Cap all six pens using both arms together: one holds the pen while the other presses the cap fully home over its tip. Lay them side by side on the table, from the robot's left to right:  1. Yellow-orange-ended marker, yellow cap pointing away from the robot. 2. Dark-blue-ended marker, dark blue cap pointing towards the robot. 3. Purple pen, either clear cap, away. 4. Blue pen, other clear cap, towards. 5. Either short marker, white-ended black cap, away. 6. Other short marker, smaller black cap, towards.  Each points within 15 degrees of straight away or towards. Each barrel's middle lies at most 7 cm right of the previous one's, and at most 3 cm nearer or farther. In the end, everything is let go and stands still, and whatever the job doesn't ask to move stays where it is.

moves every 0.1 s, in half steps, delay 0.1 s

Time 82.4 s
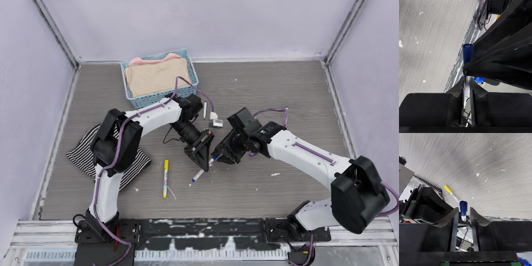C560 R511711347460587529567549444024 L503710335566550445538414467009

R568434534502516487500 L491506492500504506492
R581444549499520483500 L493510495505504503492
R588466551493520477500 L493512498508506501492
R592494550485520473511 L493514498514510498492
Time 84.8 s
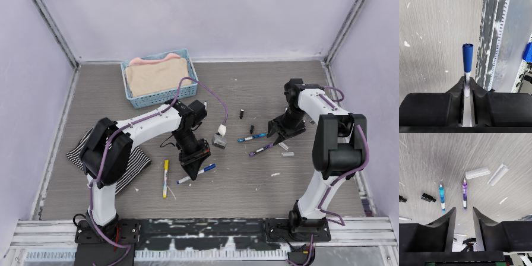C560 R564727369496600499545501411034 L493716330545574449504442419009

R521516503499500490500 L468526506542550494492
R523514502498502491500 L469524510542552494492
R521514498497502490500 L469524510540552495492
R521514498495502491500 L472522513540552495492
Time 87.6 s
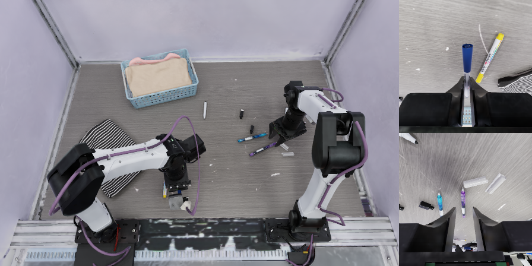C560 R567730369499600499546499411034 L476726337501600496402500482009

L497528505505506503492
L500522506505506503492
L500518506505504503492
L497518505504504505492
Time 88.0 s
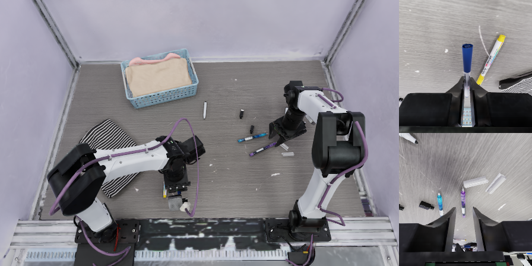C560 R567730369499600499546499411034 L476728337501600497401501483009

L497518505504504505492
L495518504504504505492
L495518504502504506492
L496516501502502506492
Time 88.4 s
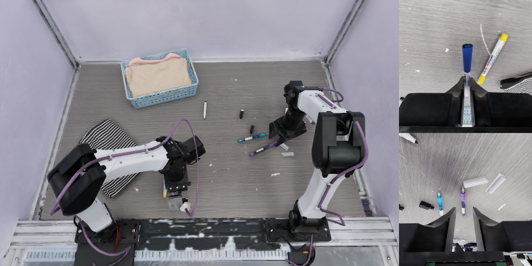C560 R567730369499600499546499411034 L476729337501600499401501484009

L497510500
hold
hold
hold
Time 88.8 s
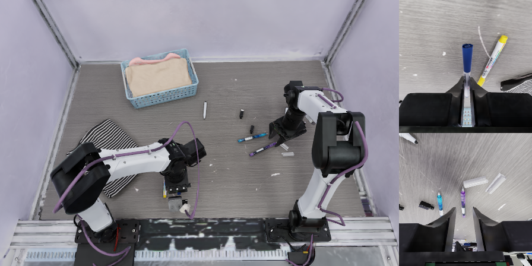C560 R567730369499600499546499411034 L476730337499600499401499485009

hold
R496508501502502499500 L500506500
R493520501 L500516500
R491534502 L500528500
R492546506 L500536500
R493548511 L501536502
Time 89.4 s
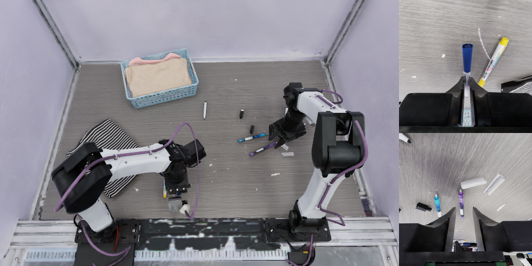C560 R567732368499600497546498411034 L475733337499600499401499485009

R493546514 L504534502500500497492
R494538515506502498500 L505522503
R493532516506502498500 L505512503
R493530514506502498500 L505504503500500497519
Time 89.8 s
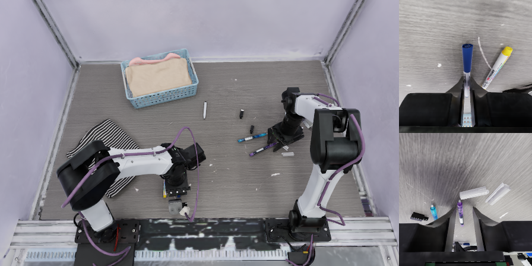C560 R566738368499600497545497411034 L475737337498600499401498485009

R493530511 L505504503500500497519
R495530512506502498500 L505504503500500497517
R495530512 L504504502
R495530512 L500492500
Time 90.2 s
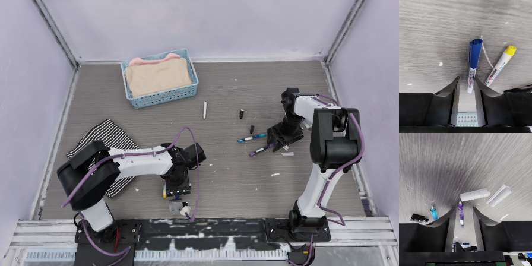C560 R566738368499600497545497411034 L476737337499600500401499485026

R493530511 L499480498
R493530511506502498466 L504458499494494500500
R493530511506502498466 L508436501492490496500
R498528504502500496477 L518428506486476493500
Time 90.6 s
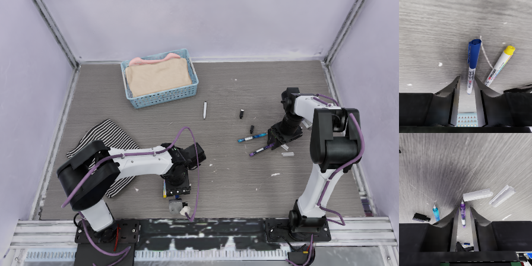C560 R566738369499600498545499411016 L476736337498600499401498485026

R498528507503502497492 L525428508484464490500
R498528507503502497492 L521438506477454491514
R498528507505502496492 L518450503472448492514
R498518507 L517462499466446494510
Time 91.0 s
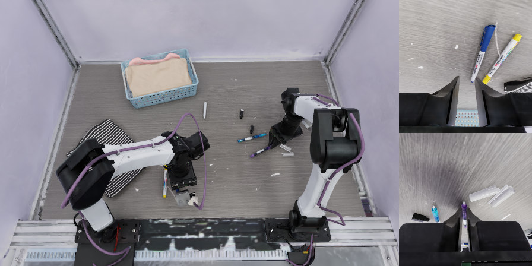C560 R566738368499600498545499411009 L480728340505600494404503473035

R498508507 L515470496465444496500
R498486507 L518468493465444496500
R496466508 L520466493465442496500
R496444508 L523466496465442496500
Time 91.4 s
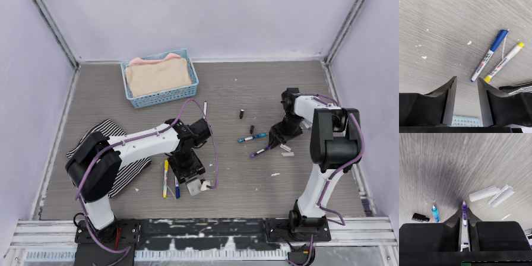C560 R566738368499600498545499411009 L483725342510598483413500451040

R498422510 L523466496462442495500
R497418515507500496492 L523466496462442495500
R497424515507500496492 L523466496461444497500
R491444511509498495492 L525464495461444497500
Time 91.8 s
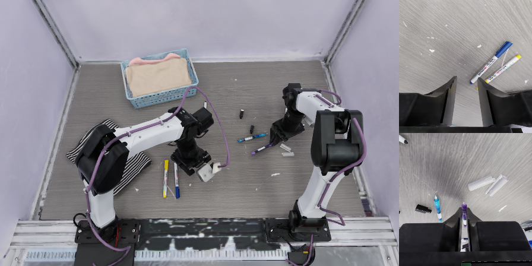C560 R566731369499600497545498411009 L486723343518595473427494431040

R481458506509496495492 L527464495461444497500
R462456508519490494492 L526462497459444498500
R448448513526488494492 L527460498459446498500
R435440513535484494492 L528460500459448498500
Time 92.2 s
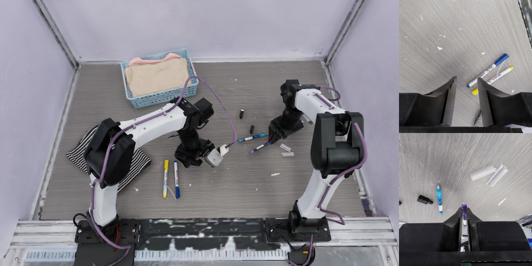C560 R563727368499600499548499412009 L490721345526590465445484418040

R425440511537484495492 L527460498461450497500
R440454509533488496492 L520464493466458497500
R438454510536488499492 L520462496466462497500
R435456510537488500492 L521462498466462497500
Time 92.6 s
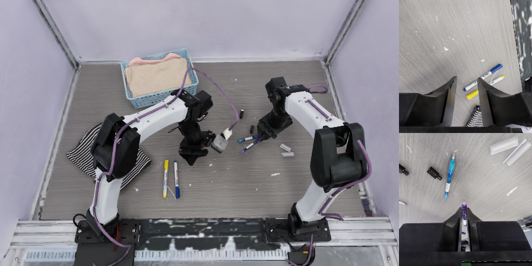C560 R552720367499599511558509419009 L493719347534585459463472411040

R435454510537488500492 L523462502468464496500
R426448508541486505492 L523462502466462497500
R424446506543486508492 L523460502466462497500
R431452506541490508492 L524460503468466496500
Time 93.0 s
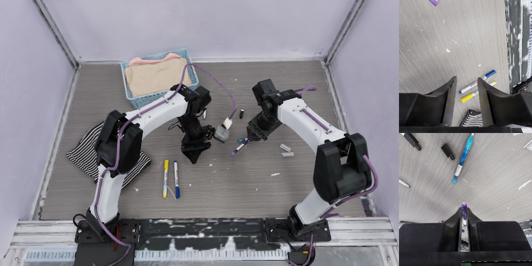C560 R541715365497597523565520427009 L495718348541580455476462411040

R426450505540488510492 L524458506465464496500
R421450506543488514492 L525458508462462498500
R434458509537492513492 L522458508466466497500
R434464509537492516492 L523456509463464497500
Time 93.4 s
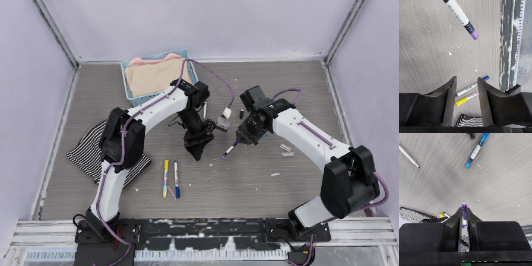C560 R531710362490593535572531437009 L498716350548574452489451413040

R436468517535494517492 L523454509461462497500
R449476520530496514492 L522456508465468496500
R458484528526498512492 L522456510462466495500
R468490537523502512492 L523452512458462496500
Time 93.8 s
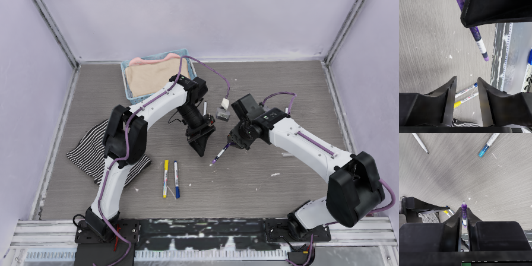C560 R523709360484590542574539445009 L500714353554568451502440420040

R477490535521504509492 L523454509465470496500
R480490530518504509492 L523454512465470496500
R482486525516504507492 L521454509466472494500
R484488521515504506492 L520454512466472494500
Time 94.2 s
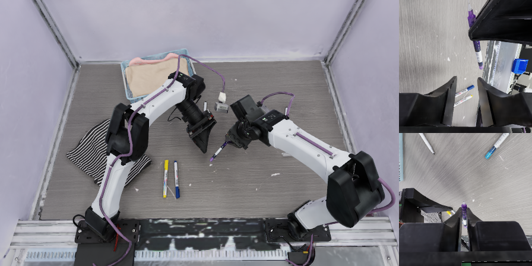C560 R522709361482587545573543446009 L502712355561562449512430429040

R486488520512504505492 L519456513466472494500
R487488519512502505492 L520458514468474493500
R489488517511502504492 L519460510472478495500
R493490514508502504492 L521464506476482494500
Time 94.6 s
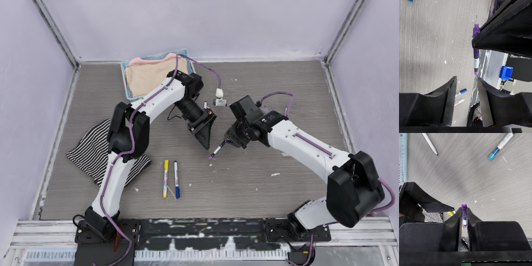C560 R521709363481586548572545447009 L504711357566556449519423440040

R495492510 L523466502479484494500
R498496504 L520468502484488493500
L517470504488490492500
L514474504492494491500
